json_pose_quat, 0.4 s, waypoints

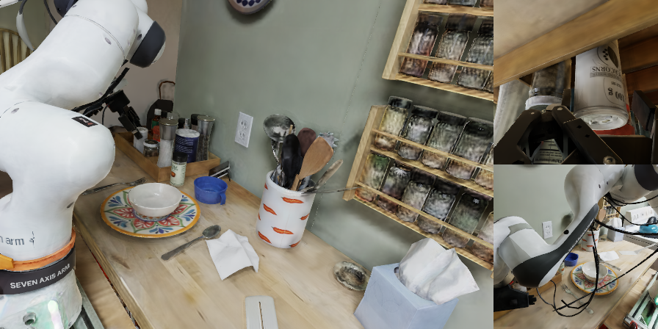R 442 535 99, 50 -35 -79, 56 83 -2, 64. Camera -86 -514 513, 68 63 -38, 72 -67 18
{"arm": {"position": [0.442, 0.535, 0.099], "rotation": [0.306, 0.273, 0.906, -0.104], "gripper": 0.064}}

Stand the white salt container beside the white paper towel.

{"arm": {"position": [0.443, 0.532, 0.099], "rotation": [0.312, 0.271, 0.905, -0.101], "gripper": 0.004}}
